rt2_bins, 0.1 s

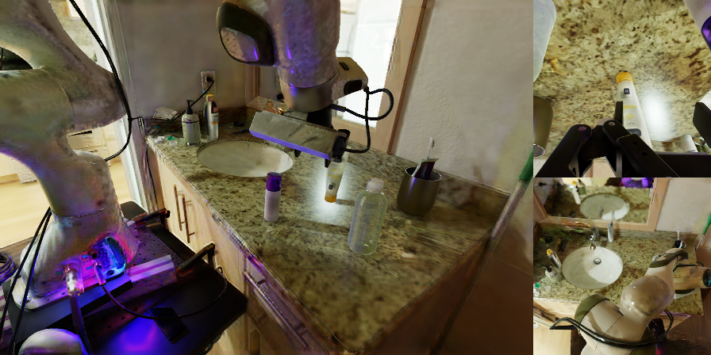R 369 -288 169, 48 19 -85, -19 98 10, 67. Camera -90 -573 384, 66 60 -45, 68 -73 2

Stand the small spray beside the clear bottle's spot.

0 117 140 127 121 141 123 62
